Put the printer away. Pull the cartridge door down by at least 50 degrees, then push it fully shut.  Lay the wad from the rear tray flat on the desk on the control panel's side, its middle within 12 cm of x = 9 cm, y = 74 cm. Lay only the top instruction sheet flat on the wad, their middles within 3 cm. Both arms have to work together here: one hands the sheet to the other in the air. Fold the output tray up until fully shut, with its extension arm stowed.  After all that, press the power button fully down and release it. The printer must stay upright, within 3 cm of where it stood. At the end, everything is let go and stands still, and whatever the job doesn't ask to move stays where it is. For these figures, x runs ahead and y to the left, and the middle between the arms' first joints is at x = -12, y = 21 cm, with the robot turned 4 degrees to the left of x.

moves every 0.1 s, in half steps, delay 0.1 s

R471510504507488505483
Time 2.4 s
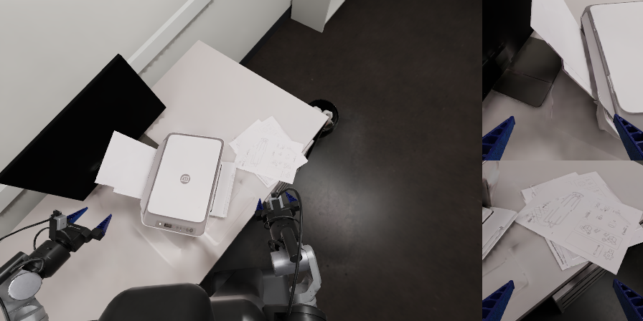C571 R501726287481559579597501523104e526683169 L341695271520558579597501474103e355666159

R441520506513474509483
R460522500507482505490e551490514
R460520503507482505481e551492522
R437518507513472509482
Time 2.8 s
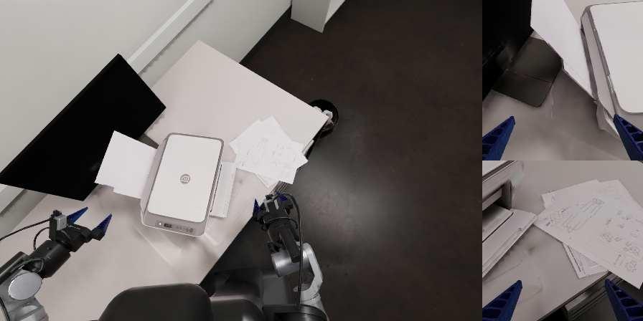C571 R493728288468552579593504535083e534681171 L341695271520558579597501474103e355666159

R459520501508482506491
R460520503507482505485
R439520505513474509486
R460518503510482505492
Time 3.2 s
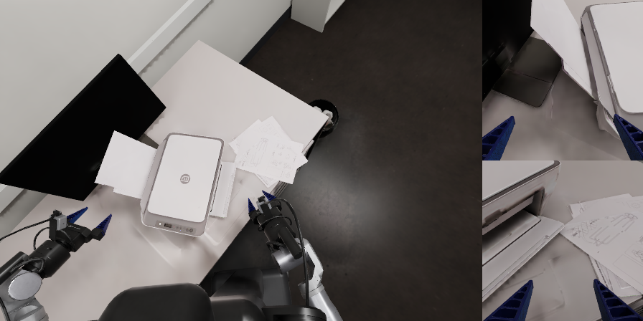C571 R482731289452543577586506550061e543680178 L341695271520558579597501474103e355666159

R460522500508480503490
R439520505513472509491
R460522503508482503495
R459522501508482503495
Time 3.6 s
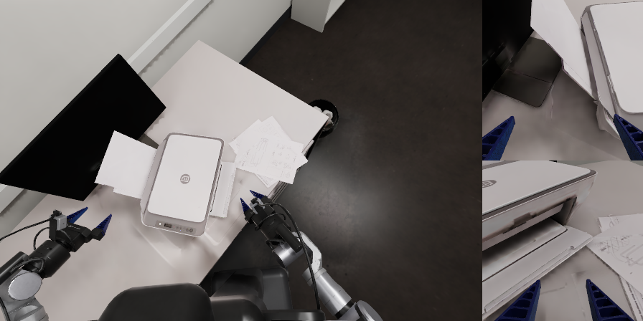C571 R472735290439534571577506563049e551679193 L341695271520558579597501474103e355666159

R440520504513474509495
R461520504508480503500
R464520502507482502500
R456518501509480508500
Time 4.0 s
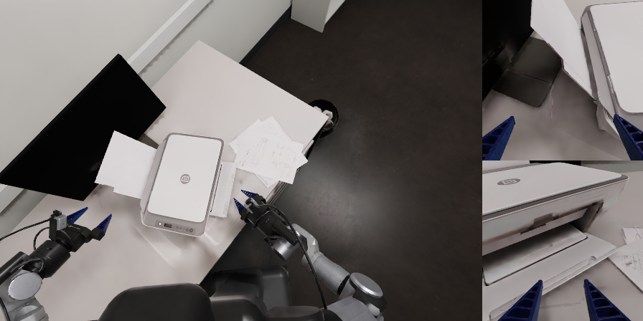C571 R463738291428526564567505574044e553677209 L341695271520558579597501474103e355666159

R459520504510480505500
R477514501506488500500
R480508501504490502500
R477510501505490503500
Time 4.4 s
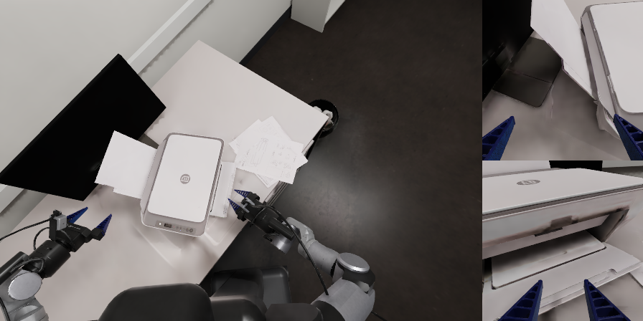C571 R456741291420520557558503581044e549677220 L341695271520558579597501474103e355666159

R476508502505490503500
R482508500503492503500
R486506502504494502500
R487506500503494500500
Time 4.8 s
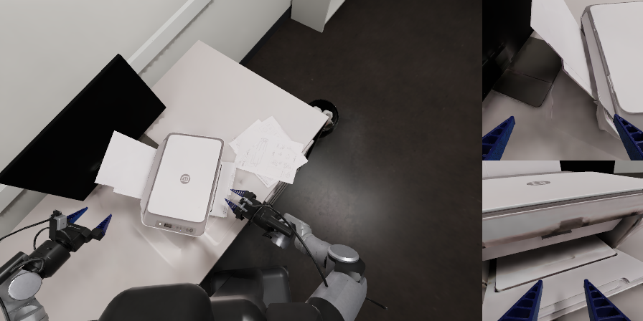C571 R452742292416516552553501585044e545678225 L341695271520558579597501474103e355666159

R487504500501494502500
R486504502503496503500
R484504500504496502500
R492504499
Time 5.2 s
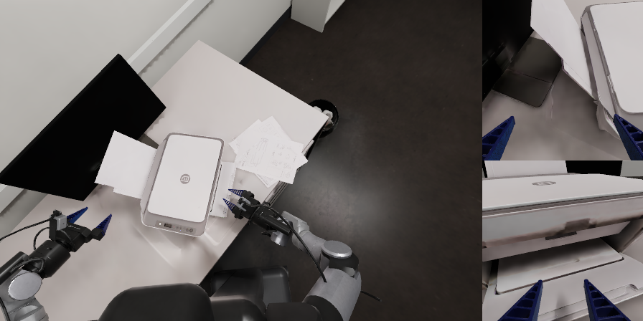C571 R450743292414514549550500587044e542679228 L341695271520558579597501474103e355666159

hold
hold
hold
hold
hold
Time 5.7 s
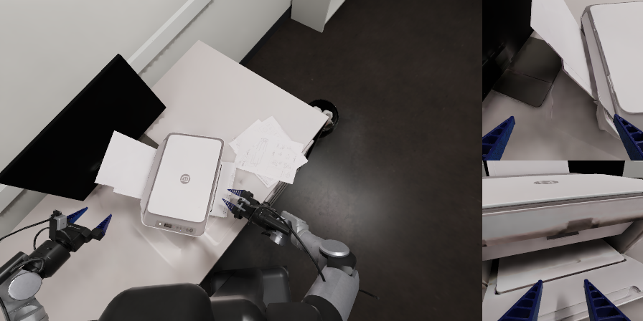C571 R449744292414514549549500587044e540679228 L341695271520558579597501474103e355666159

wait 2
R477496510500498503500
R455492518501498504500
R446490523504500505500
R450492525502500506500
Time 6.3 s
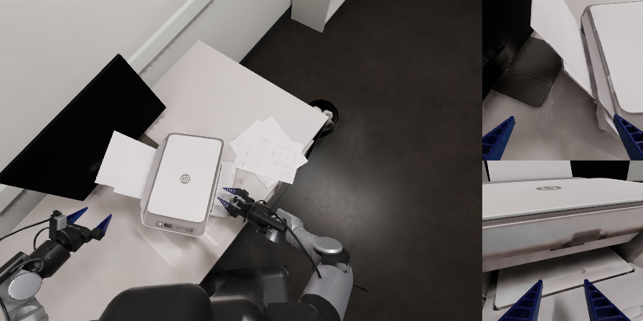C571 R443743294413511548548500588044e536680230 L341695271520558579597501474103e355666159

R450492528502500506500
R448494526504500505500
R473496524
R498498523
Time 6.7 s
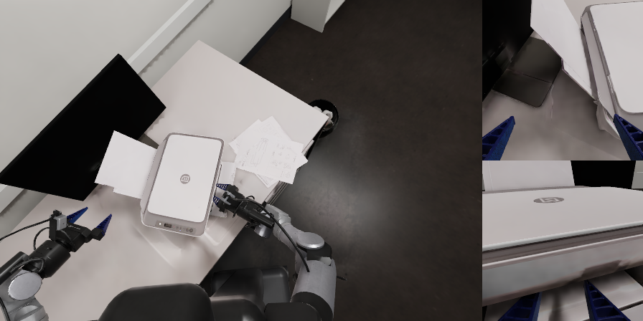C571 R433742299413508548548501588044e525682233 L341695271520558579597501474103e355666159

R502494514
R500496506500500500500
R504500505497502497500
R508504503498500494500
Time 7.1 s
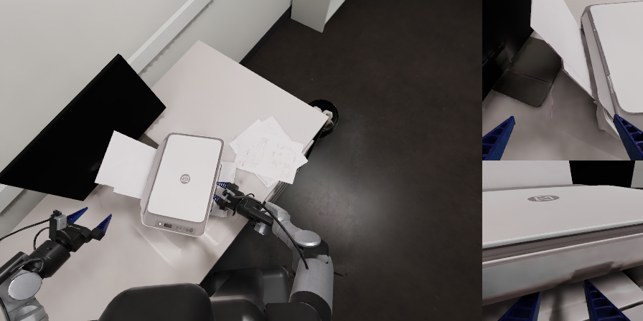C571 R433742300413509548548501588044e524682235 L341695271520558579597501474103e355666159

R514510501496500493500
R518520500495502491500
R517524501494502490500
R516526500495500488500
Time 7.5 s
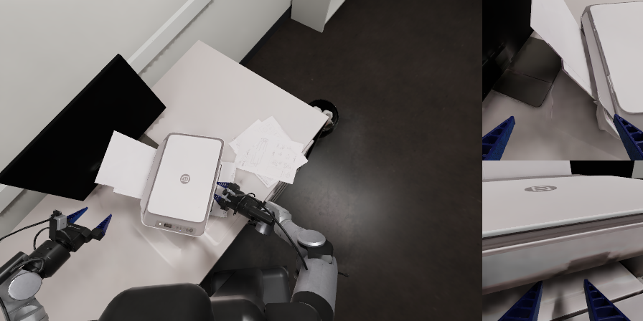C571 R435745300413515548548501588044e527681235 L341695271520558579597501474103e355666159

R510516499498500494500
R506514500498500494500
R504518502496500493500
R503516500496500493500
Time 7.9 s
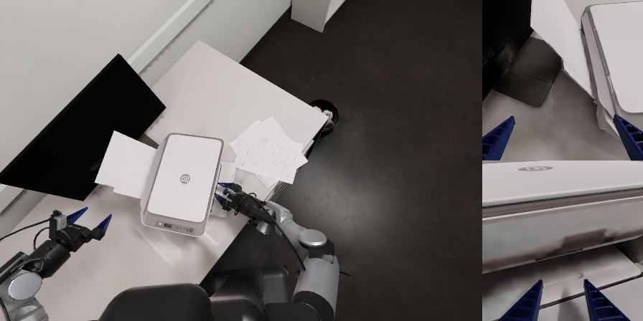C571 R437749300414521547548500587044e528680235 L341695271520558579597501474103e355666159

R503514500498500494500
R500510500497500497500
R501512502496500495500
R500514500498500494500
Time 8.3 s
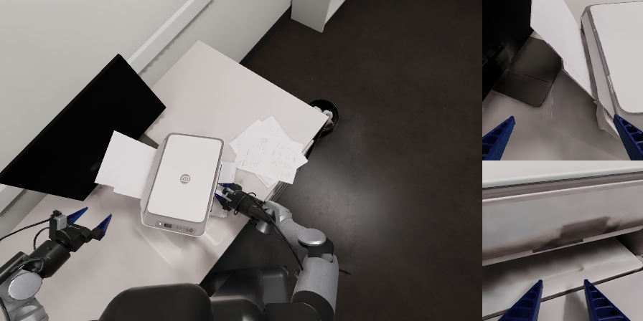C571 R437751300415525547548501588044e527680236 L341695271520558579597501474103e355666159

R498510501
R497506500
hold
hold
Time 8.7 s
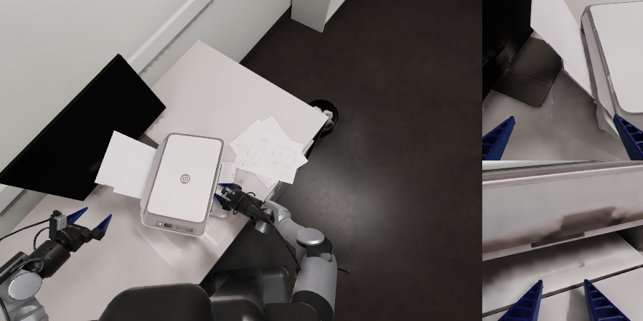C571 R436753300416527547548500587044e526680237 L341695271520558579597501474103e355666159

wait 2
R500482500500488500508
R500466500500474503508
R504458507504470505513
R504464505504470502509
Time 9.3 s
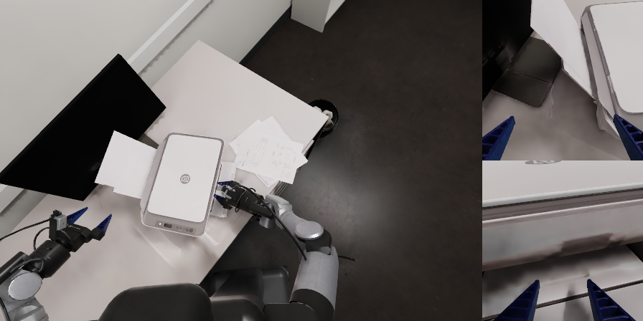C571 R436748300410525536537502593053e526676242 L341695271520558579597501474103e355666159

R500474506503478500509
R494482511503486500505
R487492503501492502500
R488498505
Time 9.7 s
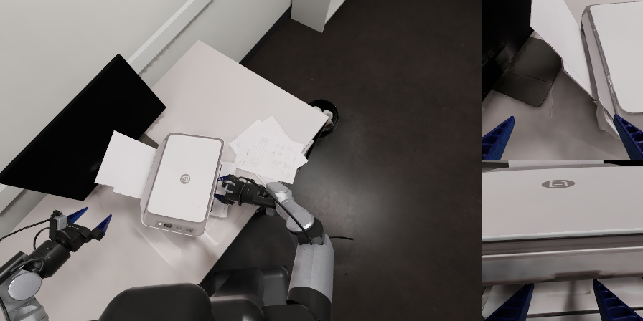C571 R434743301405523523524501597063e523672248 L341695271520558579597501474103e355666159

R490502504
R488500505
R490500504
R494500502500500500460
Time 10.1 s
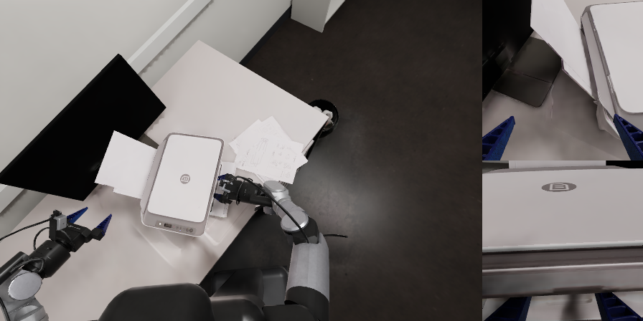C571 R432743301405523522523500597063e519672248 L341695271520558579597501474103e355666159

R498500501500500500460
R500500500500500500460
R500500500500500500460
R500500500500500500460
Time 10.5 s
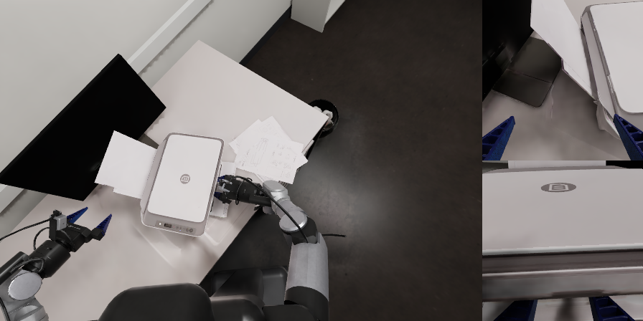C571 R432743302405523522523500597050e519672249 L341695271520558579597501474103e355666159

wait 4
R503504500499500498490
R507508499499500496490
R511516498498500491490
R516522497498500489490
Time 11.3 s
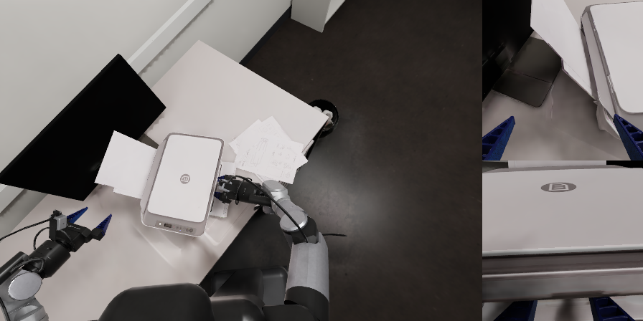C571 R432743302405524522523500597050e519672249 L341695271520558579597501474103e355666159

R519532497497500487490
R516532497497500487490
R511524498499502490490
R505512503499502496468
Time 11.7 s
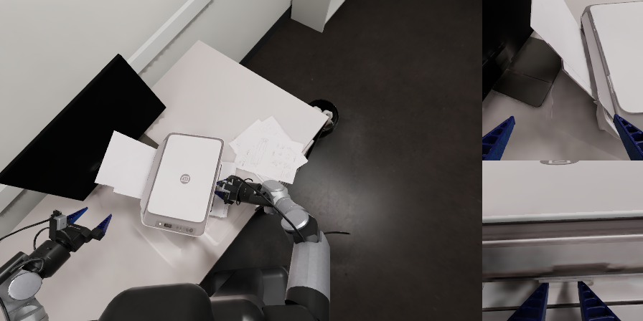C571 R434748301408532521522500597023e520671249 L341695271520558579597501474103e355666159

R500500500500500500486
R500500500
hold
R503502503
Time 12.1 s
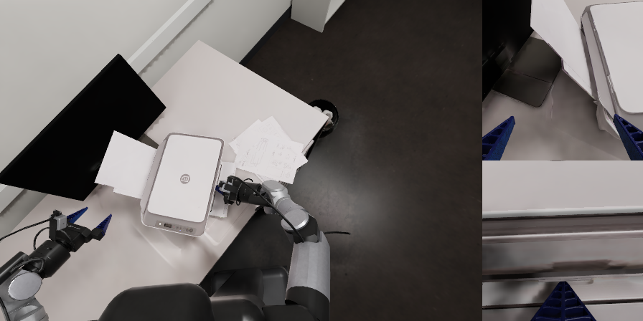C571 R434749301408532521522500597000e520671249 L341695271520558579597501474103e355666159

hold
hold
R512498492498504501500
R527494485500508503500
R528490481500510506500
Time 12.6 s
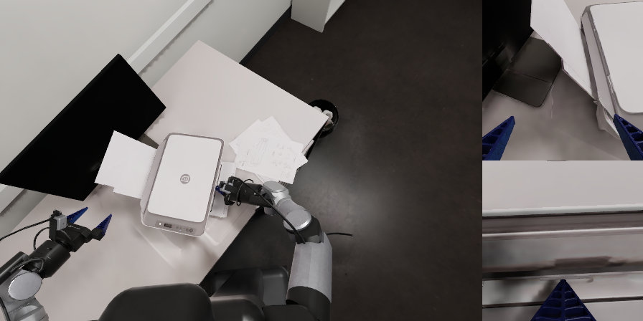C571 R436748300408532523524500597000e523671249 L341695271520558579597501474103e355666159

R519482479500510506500
R506470476500510506500
R499460474500512506500
R485466476500508506500
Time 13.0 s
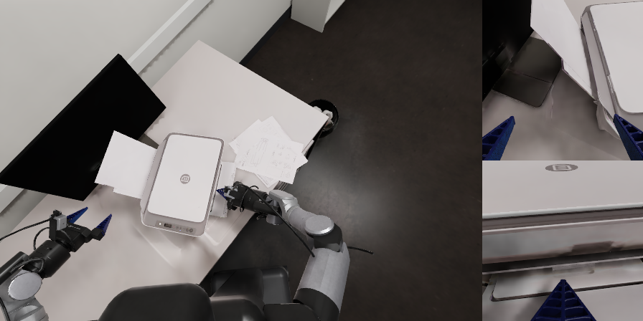C571 R439744296409529530531500595000e535671244 L341695271520558579597501474103e355666159

R480476483500506506500
R477488491
R472496492
R481508493
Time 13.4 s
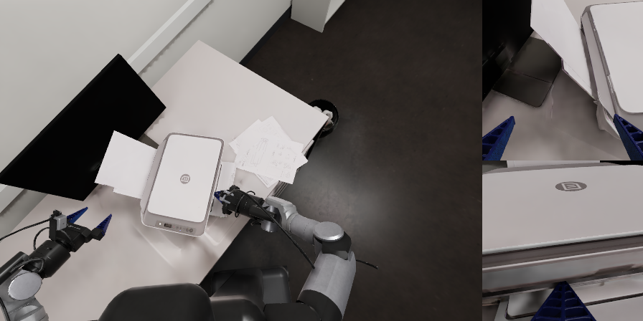C571 R435740293410527533535500594000e538673240 L341695271520558579597501474103e355666159

R495520494
R506524498
R509520498
R510520496
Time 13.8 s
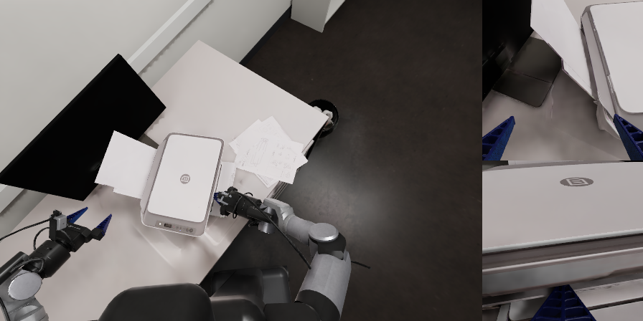C571 R433743292409526533535501594000e535675240 L341695271520558579597501474103e355666159

R507520496
R506514498
R504512499
R504514499
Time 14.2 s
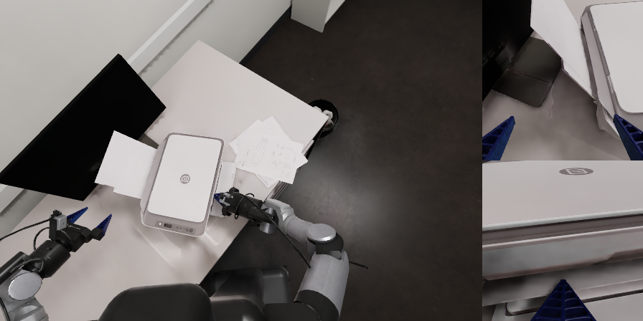C571 R434746292409526533535500594000e534675239 L341695271520558579597501474103e355666159

R503512497
R503512497
R503512497
R503508497
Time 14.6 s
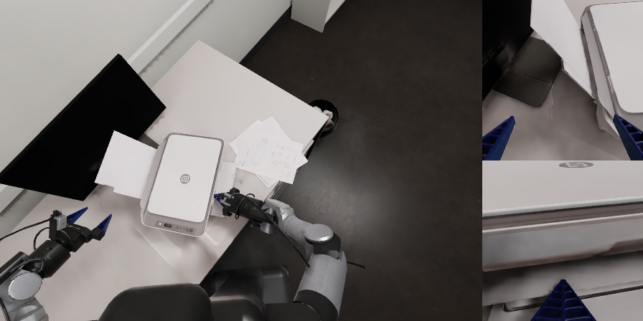C571 R435748291409526533535500594000e533676239 L341695271520558579597501474103e355666159

R502504499
hold
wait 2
R507504496
R516506494
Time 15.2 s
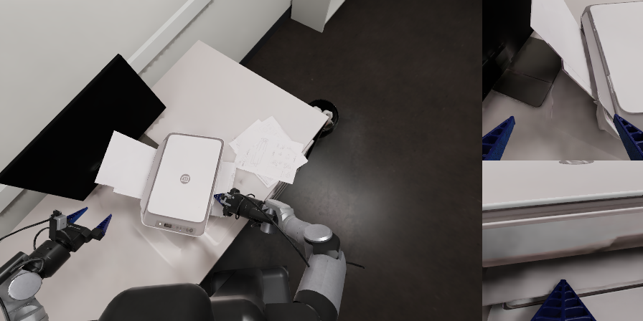C571 R435748291409526533535501594000e533676239 L341695271520558579597501474103e355666159

R525508492
R532510491
R516520491
R502528496
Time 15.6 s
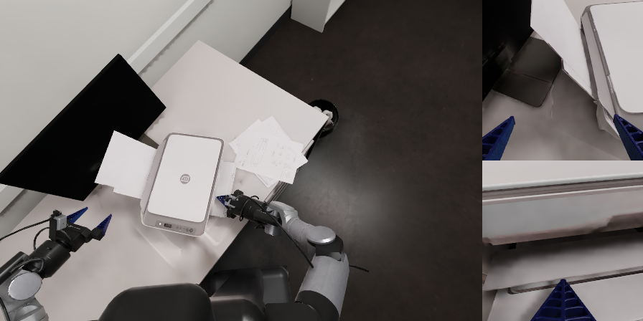C571 R439750289409526533535501594000e534677238 L341695271520558579597501474103e355666159

R479518500
R471506506
R480488507
R497476505
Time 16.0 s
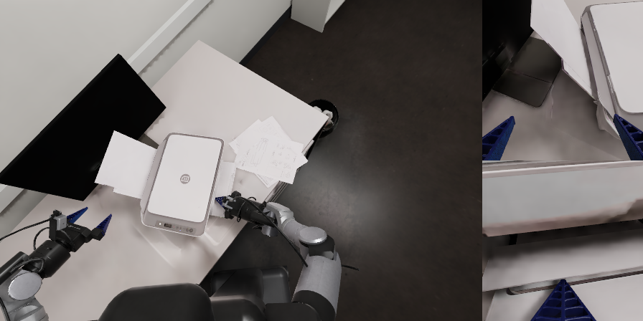C571 R435753289409526533535501594000e530679237 L341695271520558579597501474103e355666159

R500468506503500503500
R493466504502500506500
R490470504504500507500
R488470508504500507500
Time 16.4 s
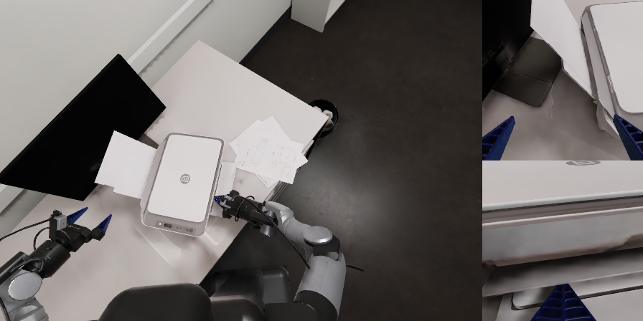C571 R434747289409524533534501594000e532677238 L341695271520558579597501474103e355666159

R485474507502500506500
R482476507502500506500
R485482507504500505500
R485484505
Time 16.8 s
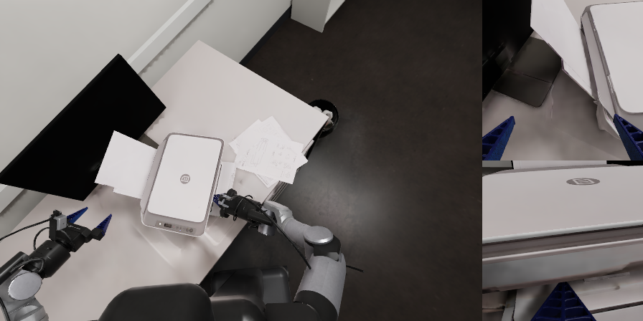C571 R431743290408520533534501594000e532677238 L341695271520558579597501474103e355666159

R490488506
R490490506
R491490505
R493490504
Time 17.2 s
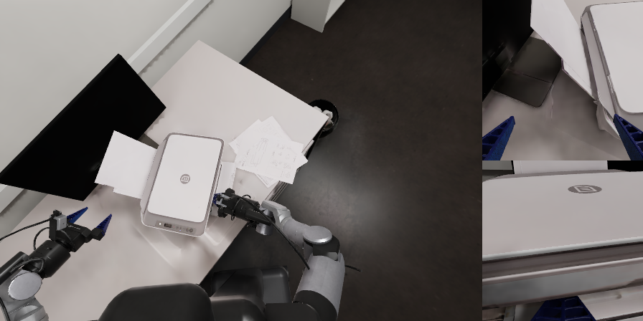C571 R429742290408520534534501594000e531677238 L341695271520558579597501474103e355666159

R493492504
R493490504
R523494496501500502521
R550498488500500500521
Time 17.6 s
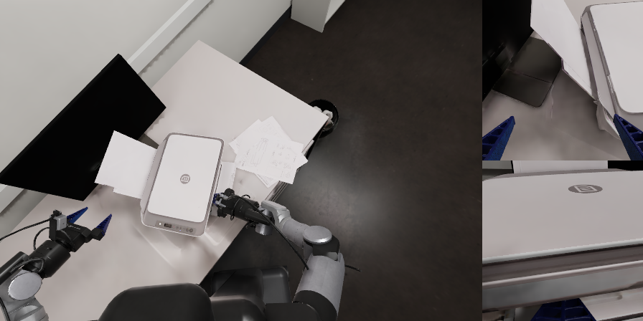C571 R430742290408520533534501594003e532677238 L341695271520558579597501474103e355666159

R565506486499500496514
R562514483498498494523
R560520480498498494522
R557522483498498491512
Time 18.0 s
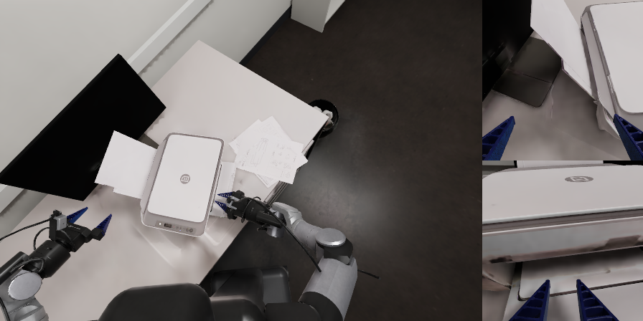C571 R442744287408522533534501594035e540675236 L341695271520558579597501474103e355666159

R533512490
R524512495499498496523
R526516491499496496523
R530518495499496493513
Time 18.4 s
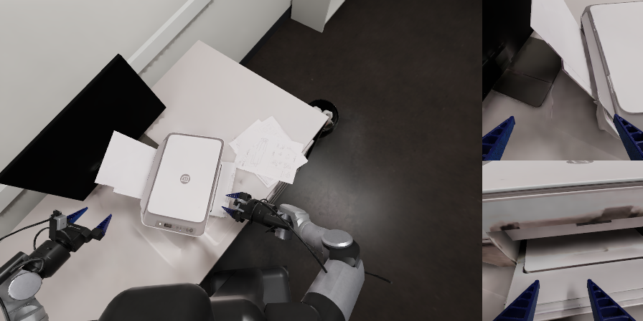C571 R448747284409526531532501595057e544673235 L341695271520558579597501474103e355666159

R523514499
R518510500
R517510498500498497500
R513508497
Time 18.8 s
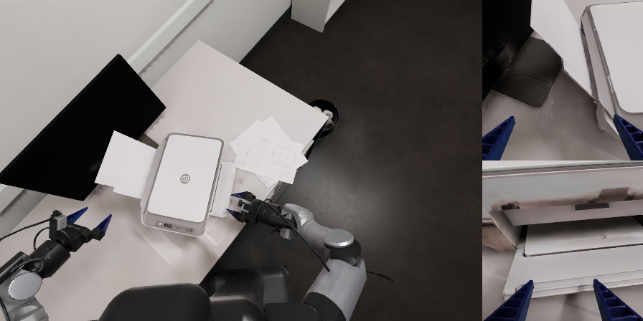C571 R453750283409529529530501595063e545672235 L341695271520558579597501474103e355666159

R514506501499500496500
R514506501
R513506500
R510504499500498497500
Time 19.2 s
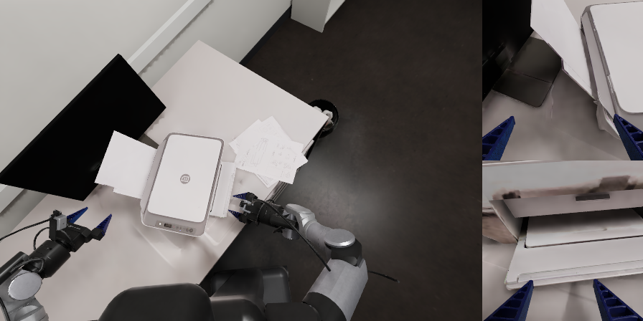C571 R455751283409531529530501595063e546672236 L341695271520558579597501474103e355666159

R506504500
R503498503
hold
hold
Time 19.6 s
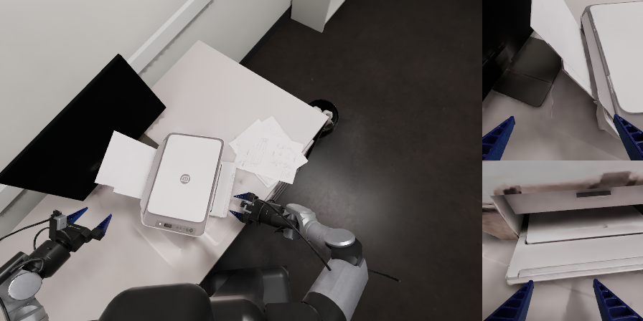C571 R455752282409532528529501596063e546671236 L341695271520558579597501474103e355666159

hold
hold
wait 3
R503520500
R503540500
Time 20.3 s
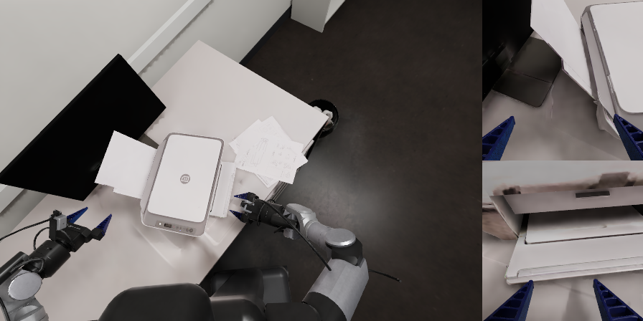C571 R456752283409532528529500596063e545672236 L341695271520558579597501474103e355666159

R499544498
R497538500
R486522502
R476510502
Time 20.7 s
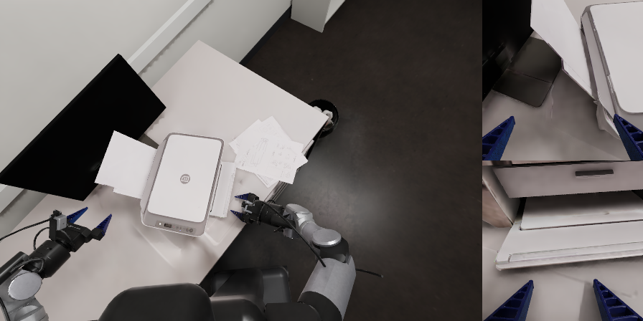C571 R455759283409532528529500596063e538676236 L341695271520558579597501474103e355666159

R467502505
R467500505
R480486504
R491474502501500502500
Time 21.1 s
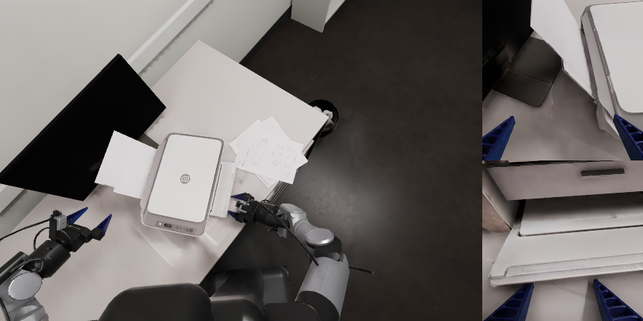C571 R450760284409532528529500596063e535677236 L341695271520558579597501474103e355666159

R494470502
R490468501
R484462500
R479454503
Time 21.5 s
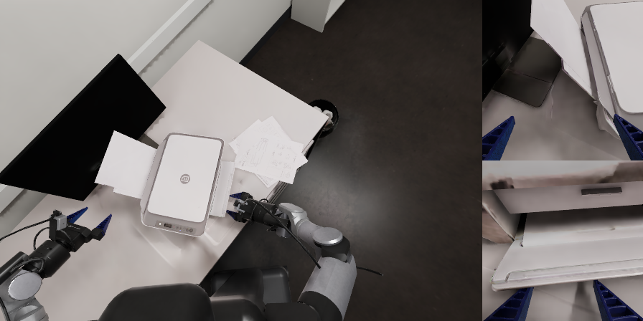C571 R449755284410532528529500596063e540674237 L341695271520558579597501474103e355666159

R473452505
R468454506
R466458506
R464460507
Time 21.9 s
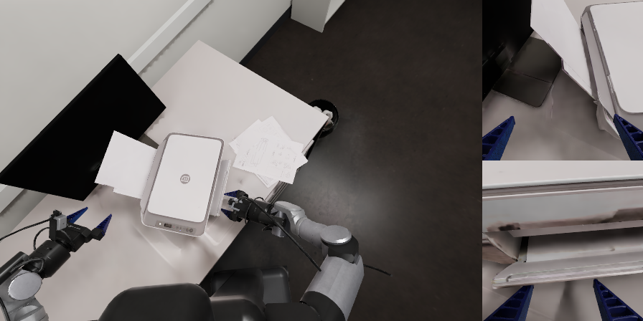C571 R444747285410533528529500596063e543671238 L341695271520558579597501474103e355666159

R470470508
R474478507
R480486504
R481488503
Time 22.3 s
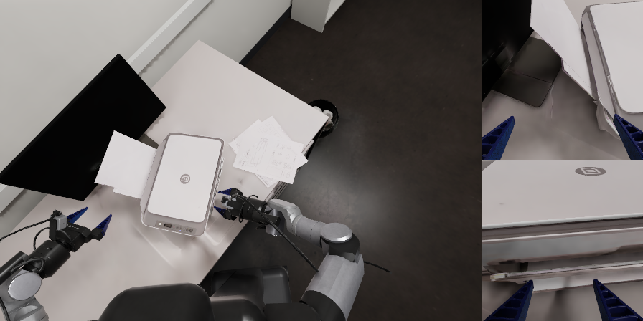C571 R439742286410532528529499596063e543670240 L341695271520558579597501474103e355666159

R487490500
R490492501
R520486504499502498481
R546482510496504493481
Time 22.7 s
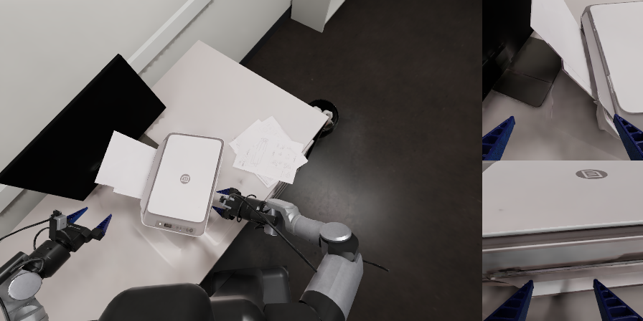C571 R438741286410533528529500596060e544669240 L341695271520558579597501474103e355666159

R557486514496504490489
R532490504
R525494502497500497480
R528494502496500495480
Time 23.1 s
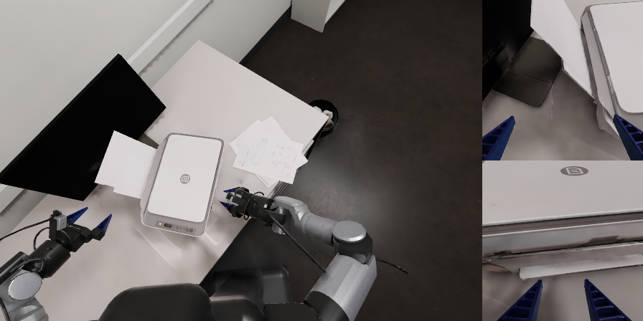C571 R448739288412538529531500595041e550663241 L341695271520558579597501474103e355666159

R529494506498502494489
R521496503
R517496501500500497500
R514496501
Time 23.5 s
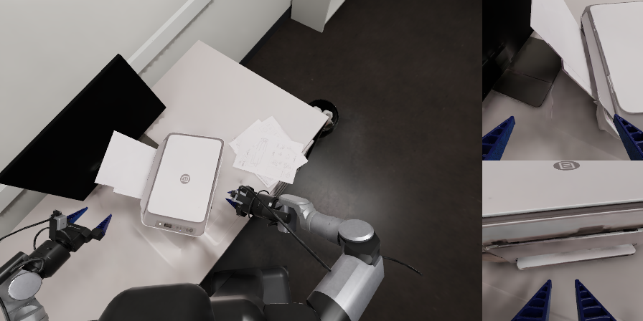C571 R453738289414541529532500595026e553660242 L341695271520558579597501474103e355666159

R511496501499500498500
R511498501497502497500
R511498501
R511498501
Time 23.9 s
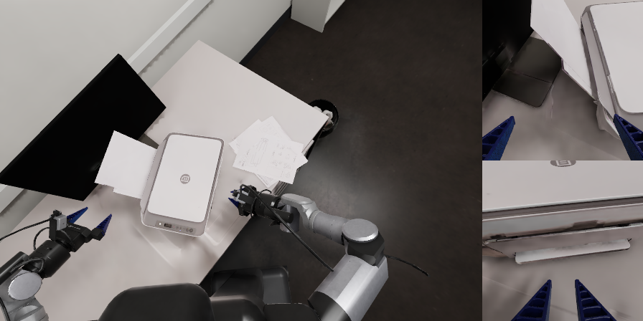C571 R456737290415543530533500595026e555657242 L341695271520558579597501474103e355666159

R508498501
hold
hold
hold
